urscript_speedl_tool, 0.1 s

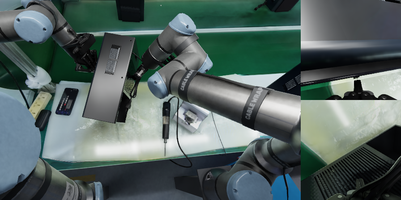R -42 570 402, -53 85 -5, -36 -28 -89, 1. L -212 572 421, 42 89 -21, -37 -4 -93, 0. Camera 753, 4 89 45, 100 -5 0

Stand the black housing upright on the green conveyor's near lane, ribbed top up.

speedl(in_tool([-0.003, -0.028, -0.044, 0.15, -0.03, 0.04]), a=5) # right
rq_move(254) # right
speedl(in_tool([0.024, -0.054, -0.022, 0.05, -0.01, 0.14]), a=5) # left
rq_move(255) # left
